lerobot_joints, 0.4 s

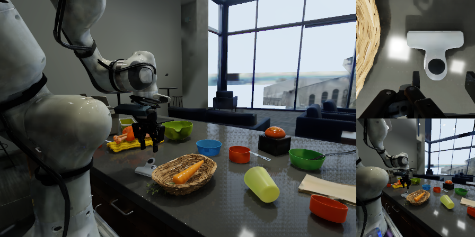R joints 22 -30 -7 -165 -5 137 9, 319 91 91, 0 0 -100, -17 98 0, 56. Camera -112 -447 342, 73 65 -20, 66 -75 -2
{"j1.pos": 22.3, "j2.pos": -29.9, "j3.pos": -7.1, "j4.pos": -165.5, "j5.pos": -5.1, "j6.pos": 136.8, "j7.pos": 9.0, "grip.pos": 64}

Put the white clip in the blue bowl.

{"j1.pos": 22.5, "j2.pos": -27.5, "j3.pos": -7.2, "j4.pos": -165.4, "j5.pos": -5.0, "j6.pos": 138.7, "j7.pos": 8.4, "grip.pos": 64}
